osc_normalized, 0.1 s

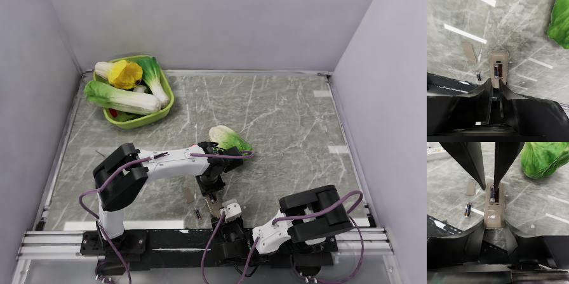R 92 -33 18, 87 37 -32, 39 -92 0, 49. L 156 3 63, 17 8 -98, 35 -94 -1, 21. Camera -191 19 969, 51 -3 -86, -1 -100 3

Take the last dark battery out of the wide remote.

[0.000, 0.000, 0.000, 0.000, 0.000, 0.000, 0.11, 0.000, 0.000, 0.000, 0.000, 0.000, 0.000, 0.51]
